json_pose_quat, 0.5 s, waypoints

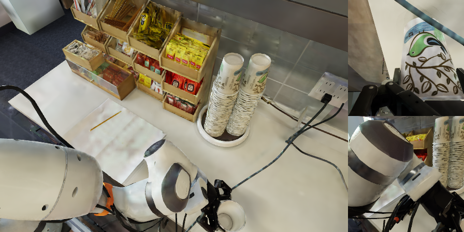R 373 -536 98, 7 -72 -69, 100 7 2, 80. Camera 170 -472 836, 47 32 -82, 57 -83 0
{"arm": {"position": [0.373, -0.536, 0.098], "rotation": [0.296, 0.629, 0.669, -0.263], "gripper": 0.080}}

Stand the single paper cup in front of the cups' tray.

{"arm": {"position": [0.367, -0.535, 0.135], "rotation": [0.291, 0.625, 0.672, -0.269]}}
